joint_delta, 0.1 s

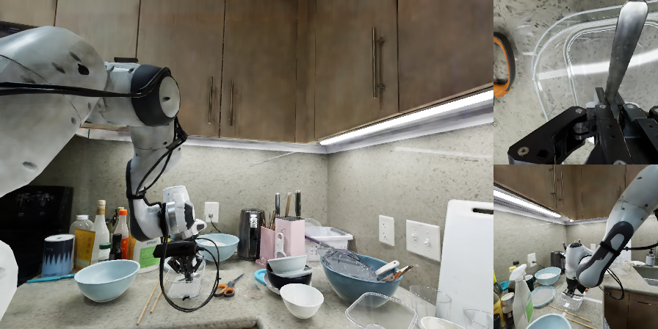R joints 8 32 7 -113 -26 156 19, 642 169 33, 24 -6 -97, -30 94 -14, 9. Camera -26 -315 405, 92 38 6, 38 -93 4

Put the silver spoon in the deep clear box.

R486453518483521469479491
